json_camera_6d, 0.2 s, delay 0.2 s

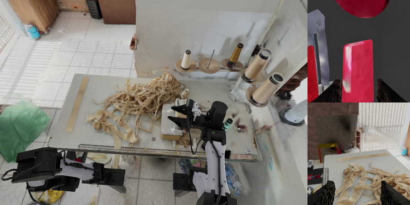R 80 46 772, -95 -25 20, 32 -80 50, 48. L -443 417 996, 17 28 94, 99 -2 -17, 37. Camera 1000, 1 -52 -86
{"right": {"position": [0.080, 0.046, 0.772], "rotation": [-0.038, -0.540, -0.841, 0.320, -0.804, 0.502], "gripper": 0.048}, "left": {"position": [-0.443, 0.417, 0.996], "rotation": [0.032, -0.959, 0.283, 0.985, -0.017, -0.171], "gripper": 0.037}}

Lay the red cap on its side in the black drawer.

{"right": {"position": [0.080, 0.046, 0.773], "rotation": [-0.037, -0.541, -0.840, 0.319, -0.803, 0.503], "gripper": 0.050}, "left": {"position": [-0.450, 0.394, 0.932], "rotation": [-0.017, -0.965, 0.263, 0.992, -0.050, -0.120], "gripper": 0.037}}
